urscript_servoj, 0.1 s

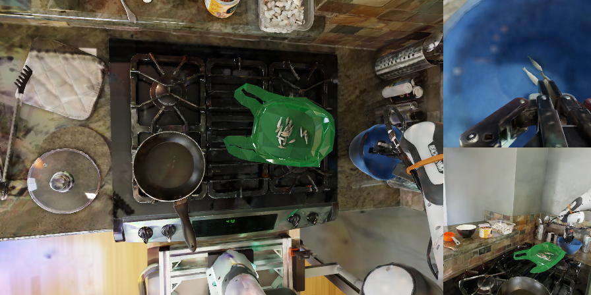R joints -37 31 -13 -99 7 127 -33, 428 -501 62, -5 0 -100, 35 94 -2, 7. Camera 452 209 770, -1 -21 -98, 0 -98 21
servoj([-0.6468, 0.5333, -0.2347, -1.7234, 0.1148, 2.2140, -0.5736])
rq_move(235)

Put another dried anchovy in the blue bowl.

servoj([-0.6736, 0.5526, -0.2127, -1.7307, 0.1641, 2.2640, -0.5953])
rq_move(255)
